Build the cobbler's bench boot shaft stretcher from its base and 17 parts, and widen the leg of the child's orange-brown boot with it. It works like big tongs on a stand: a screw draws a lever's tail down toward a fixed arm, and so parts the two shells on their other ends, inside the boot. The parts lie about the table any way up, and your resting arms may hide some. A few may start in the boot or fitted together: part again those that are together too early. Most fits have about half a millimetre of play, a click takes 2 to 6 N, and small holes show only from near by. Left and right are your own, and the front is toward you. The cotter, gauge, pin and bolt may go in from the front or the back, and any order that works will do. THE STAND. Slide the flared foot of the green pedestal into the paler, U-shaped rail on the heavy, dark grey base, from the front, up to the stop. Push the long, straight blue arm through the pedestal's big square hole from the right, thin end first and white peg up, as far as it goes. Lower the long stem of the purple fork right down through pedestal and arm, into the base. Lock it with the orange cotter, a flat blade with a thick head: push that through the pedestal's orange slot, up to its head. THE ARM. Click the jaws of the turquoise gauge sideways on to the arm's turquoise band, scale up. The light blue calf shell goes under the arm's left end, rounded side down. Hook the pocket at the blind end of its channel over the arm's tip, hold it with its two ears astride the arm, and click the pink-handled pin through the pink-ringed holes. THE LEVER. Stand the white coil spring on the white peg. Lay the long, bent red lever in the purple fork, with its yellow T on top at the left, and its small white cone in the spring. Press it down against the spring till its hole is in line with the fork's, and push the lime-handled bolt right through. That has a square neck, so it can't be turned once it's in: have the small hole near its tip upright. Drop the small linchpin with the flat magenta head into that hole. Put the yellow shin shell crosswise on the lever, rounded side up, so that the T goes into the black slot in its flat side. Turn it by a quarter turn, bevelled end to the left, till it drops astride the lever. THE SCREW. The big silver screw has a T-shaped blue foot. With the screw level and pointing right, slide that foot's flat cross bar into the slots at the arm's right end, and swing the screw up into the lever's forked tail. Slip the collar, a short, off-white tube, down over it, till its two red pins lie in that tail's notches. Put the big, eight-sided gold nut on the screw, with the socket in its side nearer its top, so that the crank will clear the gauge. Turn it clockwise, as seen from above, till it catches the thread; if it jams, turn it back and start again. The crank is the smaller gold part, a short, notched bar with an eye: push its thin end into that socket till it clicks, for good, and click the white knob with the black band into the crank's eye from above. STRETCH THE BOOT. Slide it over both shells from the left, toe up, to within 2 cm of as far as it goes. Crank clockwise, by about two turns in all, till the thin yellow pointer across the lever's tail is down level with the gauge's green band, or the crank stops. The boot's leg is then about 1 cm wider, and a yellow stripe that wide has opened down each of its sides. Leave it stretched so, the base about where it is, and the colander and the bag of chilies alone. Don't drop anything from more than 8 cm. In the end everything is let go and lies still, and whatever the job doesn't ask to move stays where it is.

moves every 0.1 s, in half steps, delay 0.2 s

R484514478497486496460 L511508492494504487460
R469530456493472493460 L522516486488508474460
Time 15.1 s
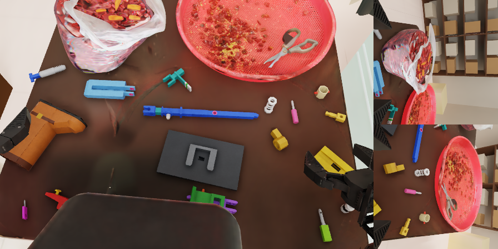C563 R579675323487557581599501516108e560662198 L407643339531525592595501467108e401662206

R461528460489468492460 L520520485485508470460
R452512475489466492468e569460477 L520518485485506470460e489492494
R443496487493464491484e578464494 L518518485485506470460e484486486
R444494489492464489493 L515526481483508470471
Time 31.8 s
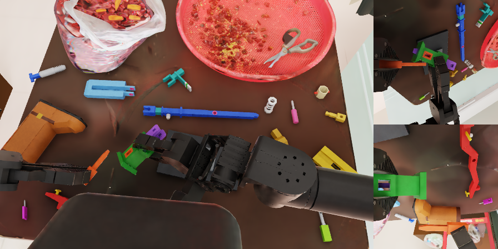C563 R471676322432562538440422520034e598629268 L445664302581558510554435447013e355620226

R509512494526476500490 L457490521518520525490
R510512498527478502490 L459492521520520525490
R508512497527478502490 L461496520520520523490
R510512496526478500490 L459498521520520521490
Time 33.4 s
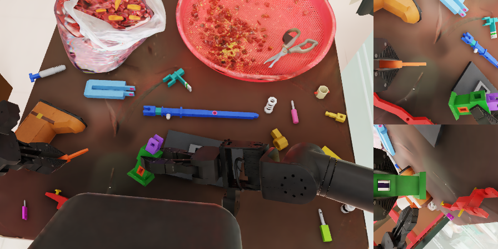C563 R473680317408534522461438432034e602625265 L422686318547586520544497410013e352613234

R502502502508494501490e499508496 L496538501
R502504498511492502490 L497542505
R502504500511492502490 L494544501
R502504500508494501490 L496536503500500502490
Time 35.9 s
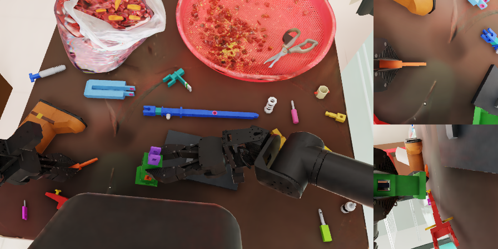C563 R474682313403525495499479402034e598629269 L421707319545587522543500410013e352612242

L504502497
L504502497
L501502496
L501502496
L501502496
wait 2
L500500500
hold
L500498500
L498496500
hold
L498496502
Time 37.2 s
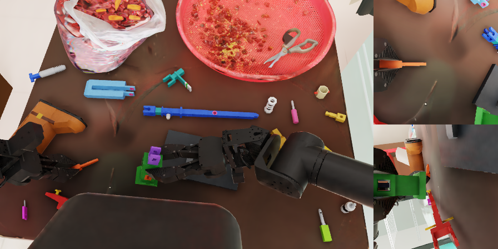C563 R474682313403525496499479402034e598629269 L422707319545587521543500410013e352611243

L501498504
L501498504
L501496504
L501496504502500500534
L500496502502500500534
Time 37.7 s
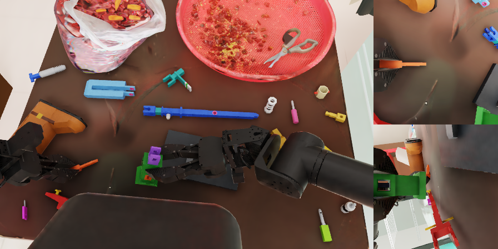C563 R474682313403525496499479402034e598629269 L421707319545587521543499410013e352611242

L484464490501502496528
L468430477501504492511
L488462474505506481500
L515506469508512470500
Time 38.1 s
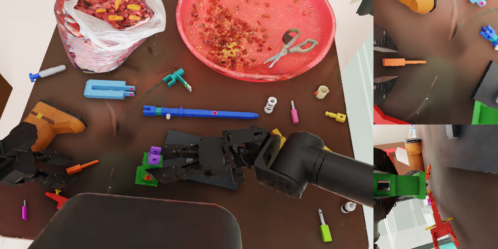C563 R474682313403525496499479402034e598629269 L419703317547586520541498409044e352613238

L523528464501514467500
L524522474499514468500
L530508485501514467500
L531500491503514469500
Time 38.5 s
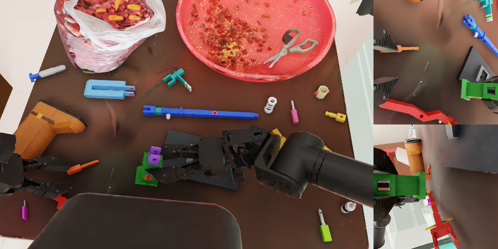C563 R474682313403525496499479402034e598629269 L423701311567572518531494405046e353616231

L534490495503516469500
L536484496503518469500
L540476500502520471500
L549466502503522469500
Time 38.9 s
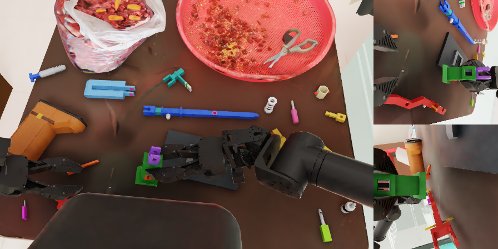C563 R474682313403525496499479402034e598629269 L432698310584553511518491402046e353618241

L574440521504518471500e532588495
L583428527501516480500
L585416523499514494500
L584420519495508507500
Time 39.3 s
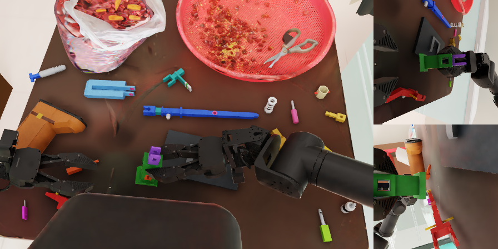C563 R474682313403525496499479402034e598629269 L443690310593536497502489401046e357629245

L580416518493506519500
L576414518492502524500
L558440511496502515500
L541472504501502506500
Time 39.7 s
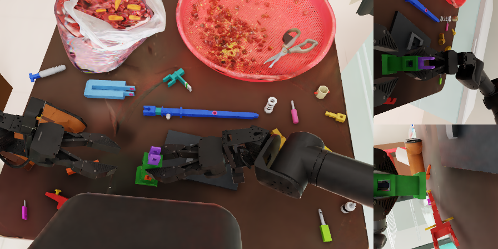C563 R474682313403525496499479402034e598629269 L460674315590543491499482402046e358627252

L531492501499500504500
L525492502
L520492501
L516494501
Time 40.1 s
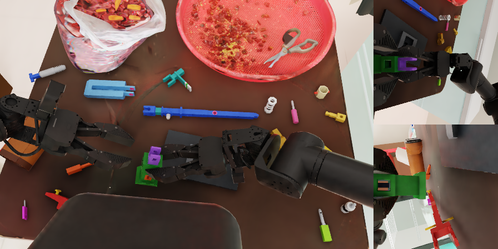C563 R474682313403525496499479402034e598629269 L467669316587548490500480402046e359628257

L514496502500500502500
L514496502
L516494499498502502500
L512498500
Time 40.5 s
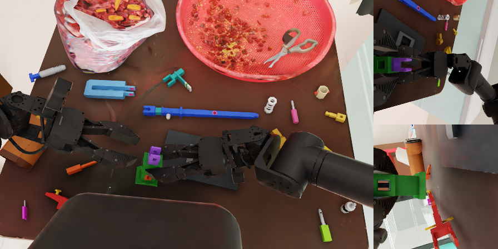C563 R474682313403525496499479402034e598629269 L470668317587549490500480402046e360630259

L508496501
hold
hold
hold
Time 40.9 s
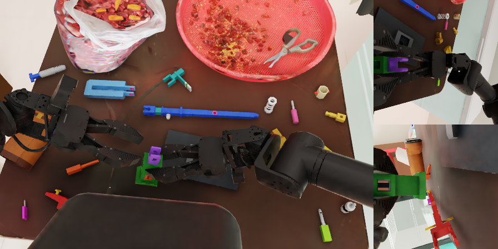C563 R474682313403525496499479402034e598629269 L472667317586550489500479402046e362632261

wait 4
L512510496
L523516494502498500500
L525516492
L513508494
L512508496
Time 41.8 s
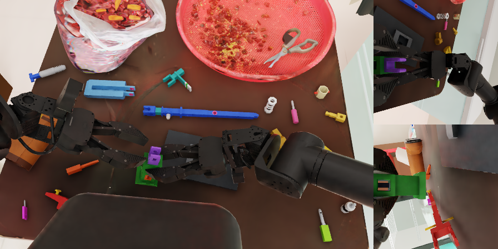C563 R474682313403525496499479402034e598629269 L475669317586550490501480402046e363634261

L512508500
L514508498
L512506498
L512506498
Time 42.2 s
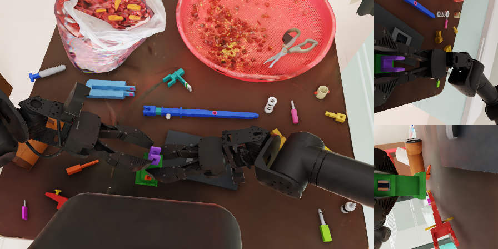C563 R474682313403525496499479402034e598629269 L478671316586550490500480402046e364636261

L510506498
L510506498
L504504501
L502500502
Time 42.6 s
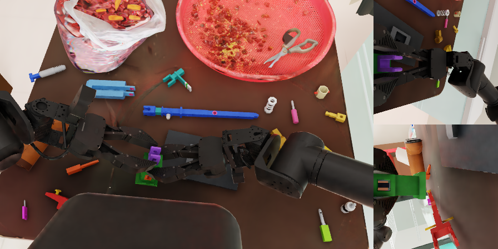C563 R474682313403525496499479402034e598629269 L480672315586550490500480402046e366638262

hold
hold
hold
L498500500500500500470
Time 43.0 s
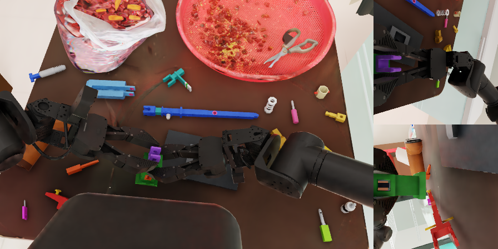C563 R474682313403525496499479402034e598629269 L481672315586550490500480402046e366638262

L498500500500500500470
L498500500500500500478
L498500500500500500489
L498500500500500500489
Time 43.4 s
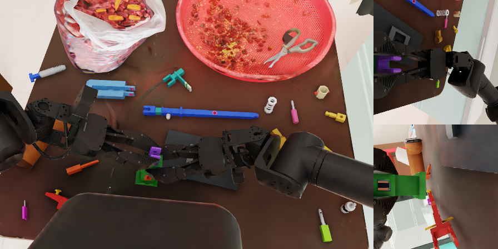C563 R474682313403525495499479402034e598629269 L481672315586549490500480402028e366638262

L500500500500500500489
L505484503
L509468507
L514454510
L516452510
L516452510
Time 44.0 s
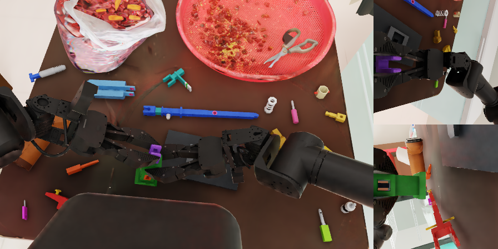C563 R474682313403524495499479402034e597629269 L481669316586550490501479402028e367638264

L516454510
L516454510
L514454510
L513452508
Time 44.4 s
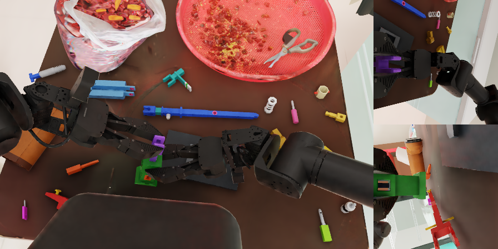C563 R474682313403525495499479402034e597629269 L484661318586550490501479402028e368638268

L515452508
L515452508
L515452508
L511470504e517506518
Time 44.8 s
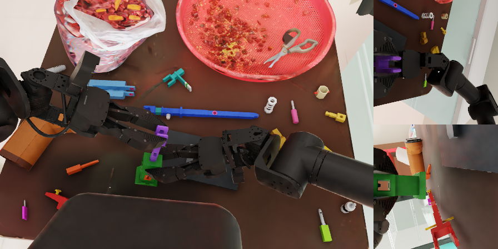C563 R474682313403525495499479402034e597629269 L486652319586550490501479402028e371637273

L505488505e511508506
L502496500
hold
hold
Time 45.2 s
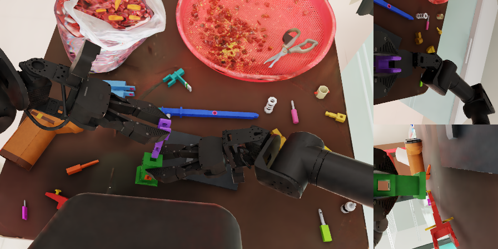C563 R474682313403525496499479402034e598629269 L487647320586550490501480402028e373638276

R527510494503504493490 L500496500
R555520489504506489490 L496496501
R553518490505506491490 L494496501
R549508490508510487490 L486516498504490512490
R559504487511514478490 L477534496506480523490
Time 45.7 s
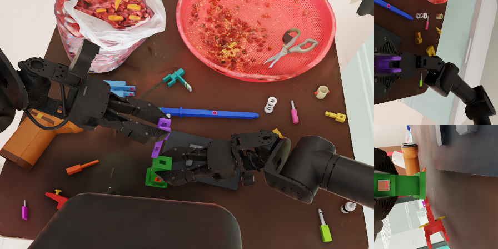C563 R481685313404530499495482402034e602626265 L487647320586549490500480402028e373638276

R569500489514516475490 L474534492506478525490
R567496489515514477490 L477530496506478525490
R559516499511512480490 L481528497504478526490
R551534514509510482490 L483524497504478526490
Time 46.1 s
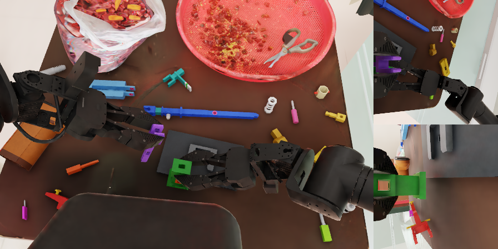C563 R494687311411543512483493402034e610618256 L483654320578563504517484403028e372637275

R528524508505506491490 L484522501502480526490e518486540
R506508501 L483522505500480526490e486442539
L475534508497478531490
L474540502495480533490
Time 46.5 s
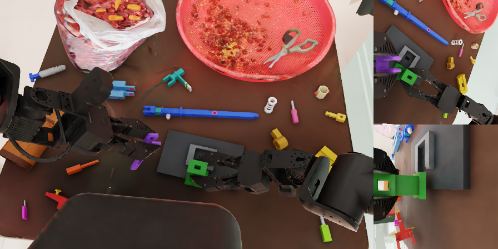C563 R502691313416551520477500403034e613615251 L480659318564576515534490406028e377638281

L472544502491484536490e495416545
L474544500489488536490e509426547
L472542502489494536490
L476542500489498534490
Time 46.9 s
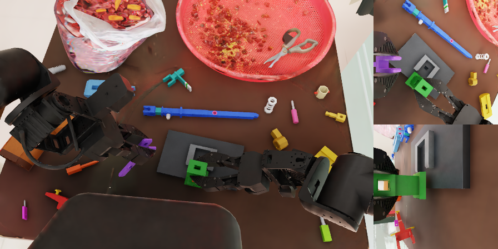C563 R502691313416551520477500403034e613615251 L475667318542589518547496412028e376623289

L476542502489502532490
L476542500487506532490
L476542500487510532490e554456546
L476542500487514532490e559454543
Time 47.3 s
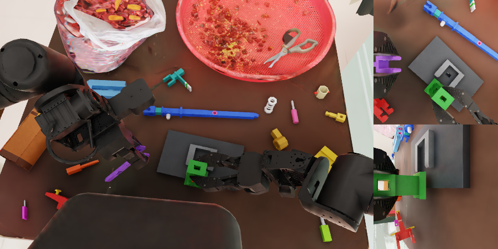C563 R502691313416551520477500403034e613615251 L470675317520597510548500412028e383615299

L474542502489516532490
L476544502489516530490
L474556500490516528490
L474560500494514523490
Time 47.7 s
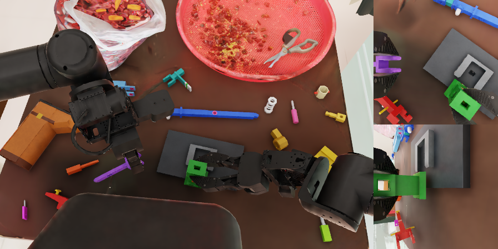C563 R502691313416551520477500403034e613615251 L467683316501600501539501408028e394609307

L477552496495510517490e539490514
L486542498496506511490
L492534503499504506490
L494532499
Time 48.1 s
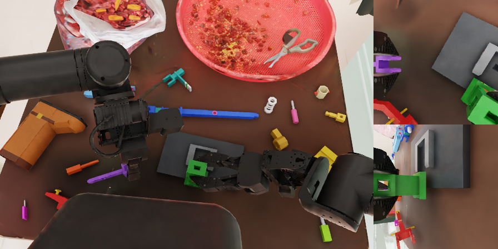C563 R502691313416551520477500403034e613615251 L462695315484599496528501404028e405609311

L495526497
L498520498500502502490
L498516500e509484505
L498514500e507476505
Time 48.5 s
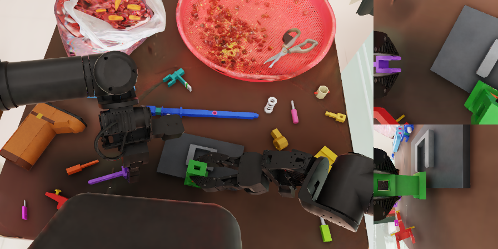C563 R502691313416551520477500403034e613615251 L461701315481598496527501404028e407611311

L494510503
L496512501498502502490
L498514498e511486504
L500510500e509474505
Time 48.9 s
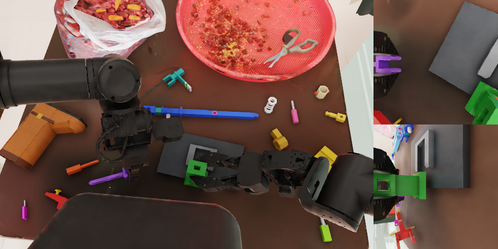C563 R502691313416551520477500403034e613615251 L460704315481598496526501403028e408608312

L494502503
L496500503
hold
hold
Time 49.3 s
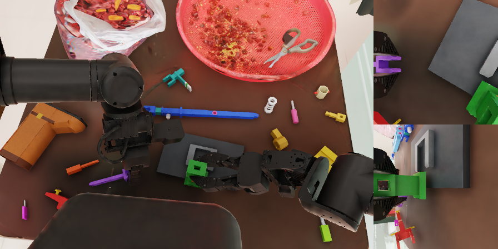C563 R502691313416551520477500403034e613615251 L460706315480598495526500403028e409606312

L498504502
L498510502
L498510498e509480505
L500510498e513472504
L497508505
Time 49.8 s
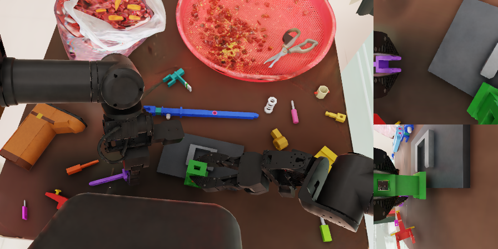C563 R502691313416551520477500403034e613615251 L460707315480598495526500403028e409606312

L496508501
L498504500
Le509486503
Le509486503
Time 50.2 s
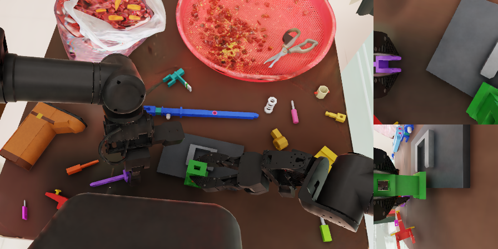C563 R502691313416551520477500403034e613615251 L460708315480598495525500403028e410603313

L500500500
hold
hold
hold
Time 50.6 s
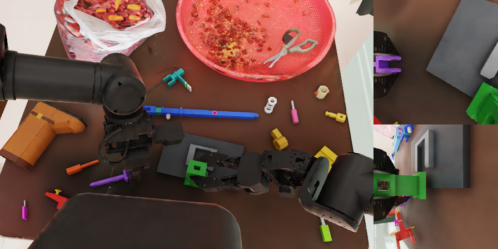C563 R502691313416551520477500403034e613615251 L460708315480598495526500403028e411601313

hold
R502504502
R502510502
R502512502
R500510502
R500506500
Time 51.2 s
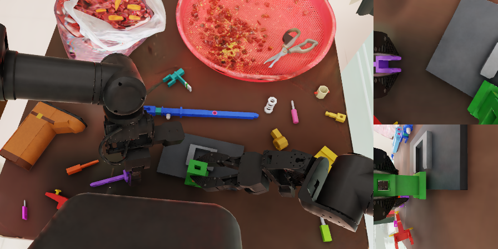C563 R502692313416551520476500403034e612615251 L460708315480598495526500403028e411601313

hold
hold
hold
hold
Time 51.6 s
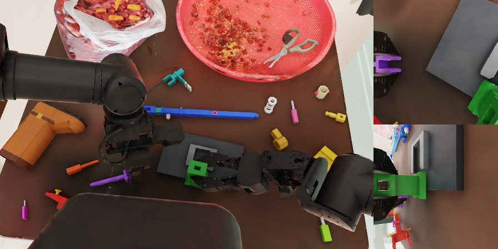C563 R502693313416551520476500403034e612616252 L460708315480598495526500403028e411601313

R500500500
R500500502502500502490
R501500506
R503502508
R502498510
R504498512
R504498512
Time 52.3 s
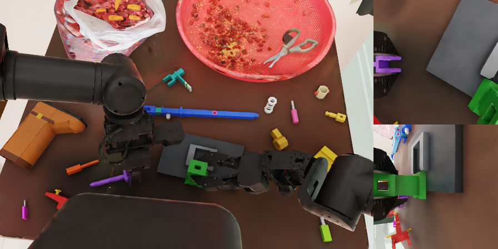C563 R502693314416550520477500403034e612616252 L460708315480598495526500403028e411601313

R502498512
R502498512
R504498512
R504498514
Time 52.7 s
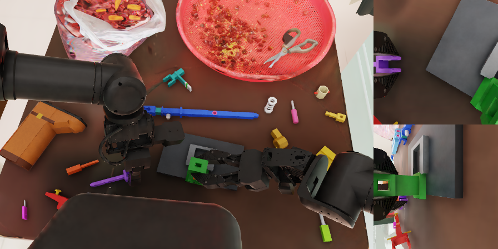C563 R503693315416550520477500403034e612616253 L460708315480598495526500403028e411601313

R504498515
R505498521
R500500500500500500490
hold
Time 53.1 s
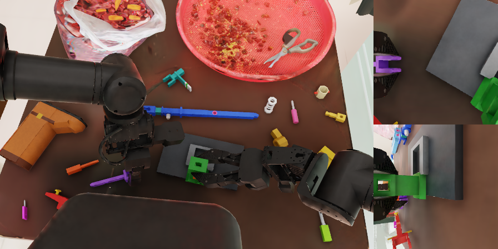C563 R503693316415550519478499403034e611616253 L460708315480598495526500403028e411601313

hold
hold
hold
R502498500
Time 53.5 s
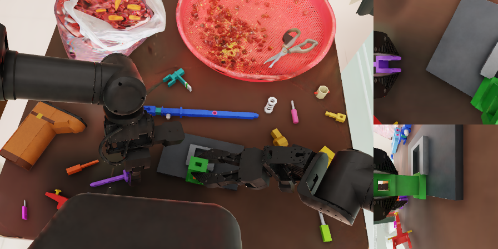C563 R503693316415550519478499403034e611616253 L460708315480598495526500403028e411601313

R504498497504502499490
R504498497
R502498500
R500500500
hold
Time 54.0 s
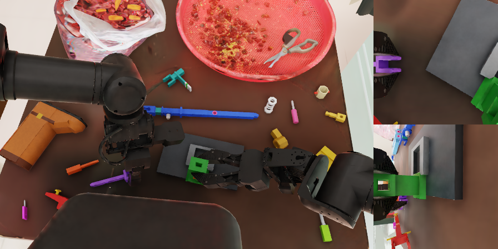C563 R503693315416550521477501403034e612616252 L460708315480598495526500403028e411601313

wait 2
R498500500
R498500498
hold
R498500500
R498498500
R500498500
R502498502
R504498501
R502500502
R503502506
R501500506
R499500504
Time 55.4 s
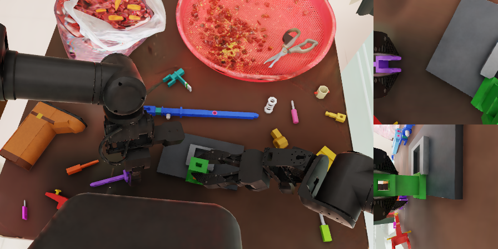C563 R503693315416550520477501403034e612616252 L460708315480598495526500403028e411601313

R501498504
R503498506
R503498506
R503498506
R503498506
R503498508
R504498510
R504498510
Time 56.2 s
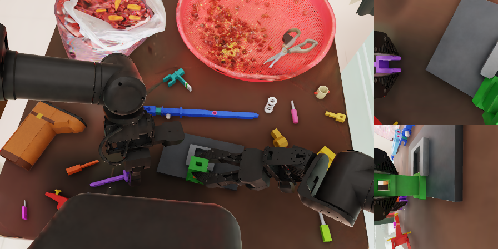C563 R503693316416550520477500403034e612616253 L460708315480598495526500403028e411601313

R504498514
R504498515
R505500517
R505500517
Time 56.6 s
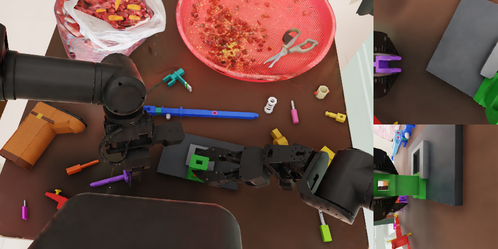C563 R503693317416550520477500403034e611616253 L460708315480598495526500403028e411601313

R504500515
R504500514
R504500515
R504500515
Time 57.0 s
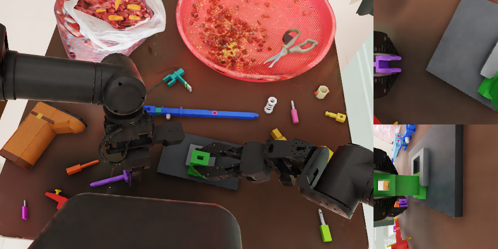C563 R504693320416550520477501403034e611617254 L460708315480598495526500403028e411601313

R504500515
R504500514
R504500514
R504500514
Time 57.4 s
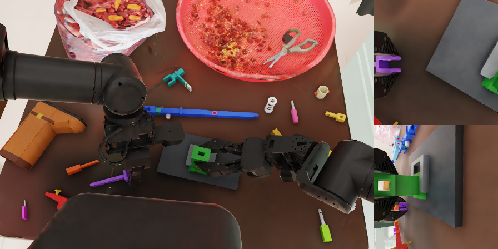C563 R505693323416550520477501403034e610617256 L460708315480598495526500403028e411601313

R504500515
R504500515
R504500512
R503500508
